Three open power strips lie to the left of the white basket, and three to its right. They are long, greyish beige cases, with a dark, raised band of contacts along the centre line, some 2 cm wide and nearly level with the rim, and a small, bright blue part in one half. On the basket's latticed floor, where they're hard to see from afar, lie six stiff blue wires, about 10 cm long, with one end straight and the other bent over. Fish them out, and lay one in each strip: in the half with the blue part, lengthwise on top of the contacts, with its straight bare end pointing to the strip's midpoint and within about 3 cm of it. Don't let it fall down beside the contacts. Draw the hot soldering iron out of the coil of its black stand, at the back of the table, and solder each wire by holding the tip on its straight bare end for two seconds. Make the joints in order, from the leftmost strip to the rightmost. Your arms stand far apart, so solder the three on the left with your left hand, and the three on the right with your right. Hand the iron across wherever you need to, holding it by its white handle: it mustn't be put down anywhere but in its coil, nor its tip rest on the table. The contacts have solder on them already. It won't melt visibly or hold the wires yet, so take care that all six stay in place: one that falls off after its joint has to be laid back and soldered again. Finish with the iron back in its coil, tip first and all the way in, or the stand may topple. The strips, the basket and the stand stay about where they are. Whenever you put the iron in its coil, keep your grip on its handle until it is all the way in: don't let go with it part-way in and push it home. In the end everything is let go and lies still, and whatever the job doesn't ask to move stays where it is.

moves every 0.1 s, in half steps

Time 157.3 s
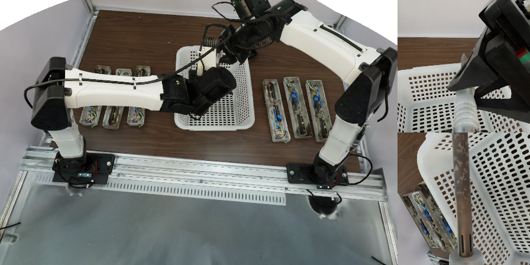C566 R516649379444581516568556454033 L513641364523535591597492478019

R498496500500500502521
R496496501 L502496498
L502494498
R498498500 L500494498
L500494500
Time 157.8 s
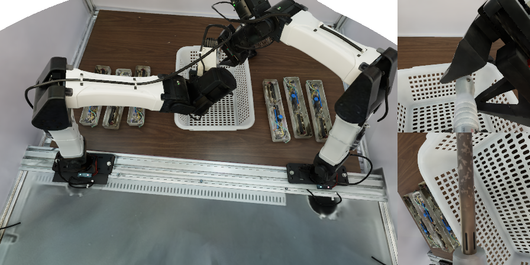C566 R516649379444581516568557454043 L513641364523535591597492478019

R513478494 L500494500
R528458489 L500494500
R539438481508494501500 L500496500
R546416475517488503500
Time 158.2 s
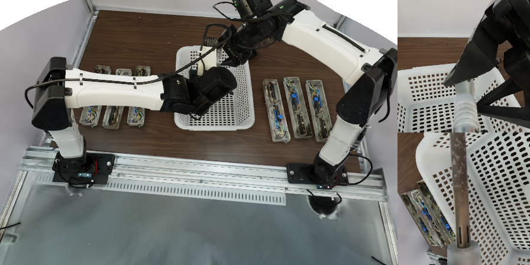C566 R517646378444581516569556454043 L513641364523535591597492478019

R525426481530478507500 L471494497497504505490
R504452487538470507500 L446488494494510509490
R487490494538468505500 L419482490489514516490
R478518502535470502500 L398472488487518519490
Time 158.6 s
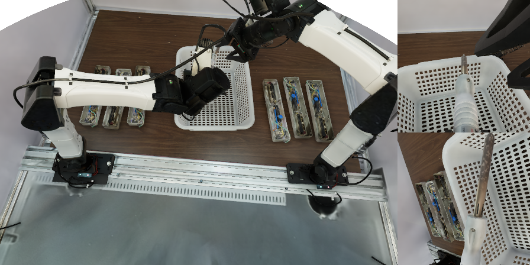C566 R519638376439576522569565468043 L509642363524539589597496475019

R468520504535470504500 L393464491487518519490
R464506503538470505500 L393478491487518521490
R464496503540472509500 L396492486487520527490
R466490504540472509500 L400502486485522529490
